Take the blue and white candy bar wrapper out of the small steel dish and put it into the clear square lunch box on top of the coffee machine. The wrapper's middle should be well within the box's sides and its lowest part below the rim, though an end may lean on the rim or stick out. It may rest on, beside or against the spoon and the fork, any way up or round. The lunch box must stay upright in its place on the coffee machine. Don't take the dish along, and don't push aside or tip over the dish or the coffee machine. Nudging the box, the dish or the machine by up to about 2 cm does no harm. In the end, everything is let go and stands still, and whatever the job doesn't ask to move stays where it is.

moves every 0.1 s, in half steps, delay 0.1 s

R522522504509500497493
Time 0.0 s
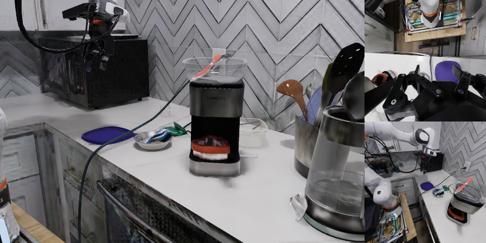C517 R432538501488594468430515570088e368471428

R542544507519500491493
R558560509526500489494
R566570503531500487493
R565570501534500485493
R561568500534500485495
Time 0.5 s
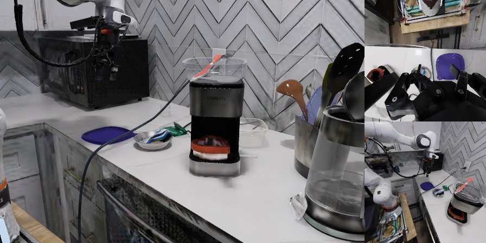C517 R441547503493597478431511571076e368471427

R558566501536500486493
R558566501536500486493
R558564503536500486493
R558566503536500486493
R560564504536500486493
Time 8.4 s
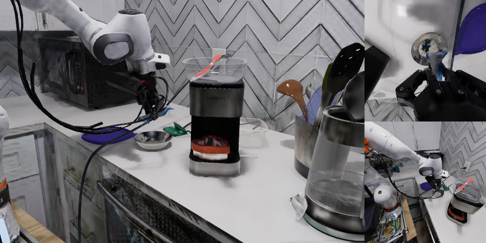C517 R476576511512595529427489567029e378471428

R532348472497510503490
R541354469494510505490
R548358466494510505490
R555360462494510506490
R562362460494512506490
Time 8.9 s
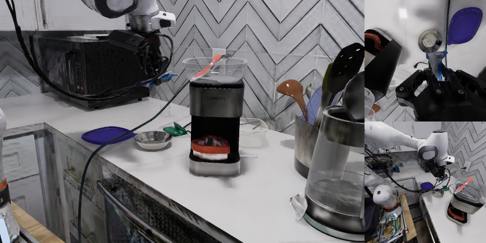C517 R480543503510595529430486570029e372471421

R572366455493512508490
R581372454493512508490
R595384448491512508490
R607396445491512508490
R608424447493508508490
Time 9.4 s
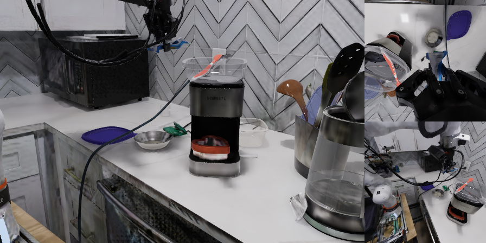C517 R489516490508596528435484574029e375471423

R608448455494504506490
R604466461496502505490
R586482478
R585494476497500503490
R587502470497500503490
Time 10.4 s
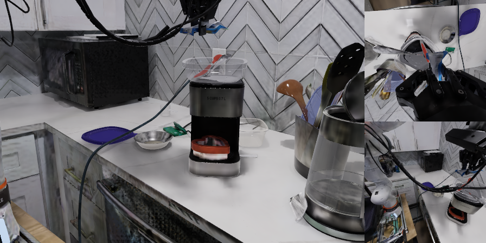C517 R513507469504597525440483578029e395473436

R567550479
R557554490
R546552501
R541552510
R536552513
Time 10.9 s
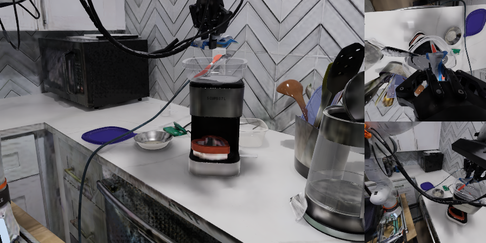C517 R518515463502597524441482578029e401475438

R532550512501500496490
R528544511
R528540513
R528538513
R528538513502500494490
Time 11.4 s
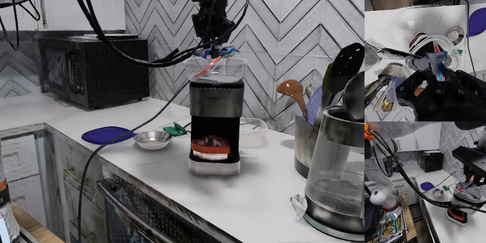C517 R520521463501597523441482579029e401475439

R528538513502500494490
R526532512502500494490
R523526513
R523520515502500494490
R523518515502500494490
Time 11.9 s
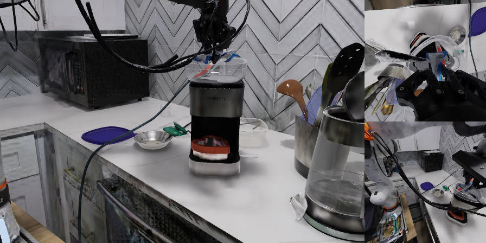C517 R521524463501597523441482579029e401475439

R523516515502500494490
R523516515502500494490
R519514514
R514512510
R508506507
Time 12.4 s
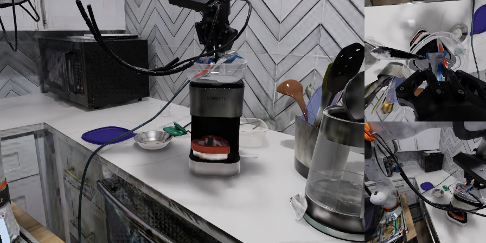C517 R523526464503597524441483579029e401475439

R503502503
hold
hold
hold
R498500499500500500517
R498500499500500500517
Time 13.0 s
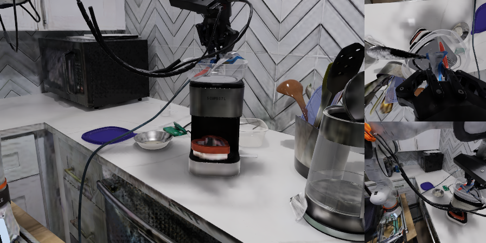C517 R523526465504597524441483579029e402475439

R498500499500500500517
R500500500500500500510
R501498498
hold
hold
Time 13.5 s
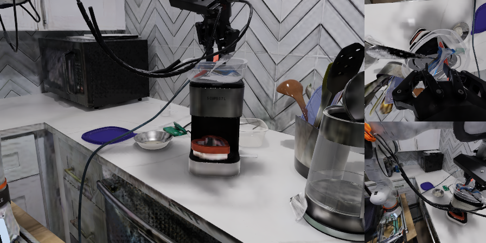C517 R523526465504597524441483579046e402475439

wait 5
R497462489
R494426479
R483392472
R473374467
R465370464
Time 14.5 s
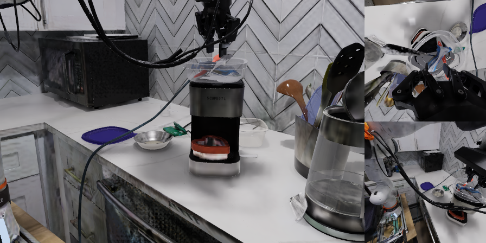C517 R523520463505597524441483579046e402475439

R460374465
R470412474
R483450487
R494484494
R498500499496500505500
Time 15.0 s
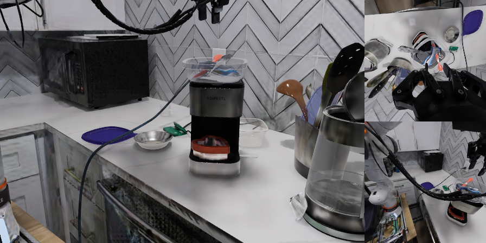C517 R518499457506597525440483578046e402475437

R501504498496500505500
hold
hold
R501494498
R499494498
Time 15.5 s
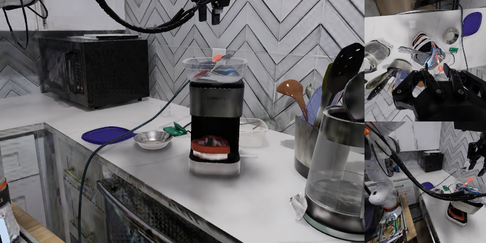C517 R518500457504597524441483579046e404476438

R498496499
hold
hold
hold
hold
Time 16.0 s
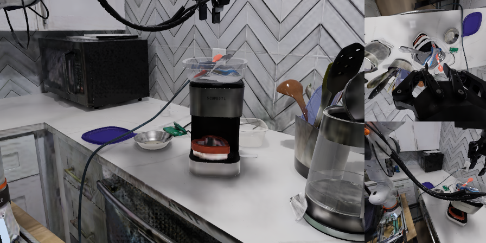C517 R518499457504597523441483579046e405476438

hold
hold
hold
hold
hold
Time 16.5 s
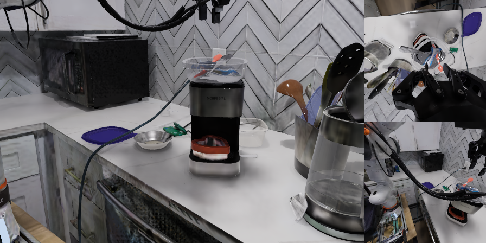C517 R518499457504597524441483579046e405476438

hold
hold
hold
hold
hold
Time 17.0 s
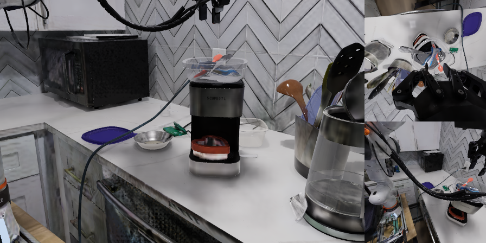C517 R518499457504597524441483579046e405476438

done
